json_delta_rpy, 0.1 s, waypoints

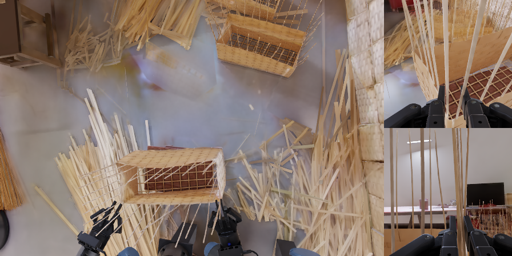R 355 78 255, 90 32 29, 34 -94 -2, 11. L 285 471 248, 84 -25 -48, -28 -96 2, 20. Camera 633 25 1263, -2 18 -98, 10 -98 -18

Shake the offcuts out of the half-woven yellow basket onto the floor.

{"right": {"position": {"x": -8.8, "y": -2.4, "z": 0.2}, "rotation": {"roll": -0.1, "pitch": 0.0, "yaw": 0.1}, "grip": 0.44}, "left": {"position": {"x": -8.6, "y": 3.4, "z": -0.6}, "rotation": {"roll": 0.2, "pitch": 0.0, "yaw": 0.0}, "grip": 0.44}}
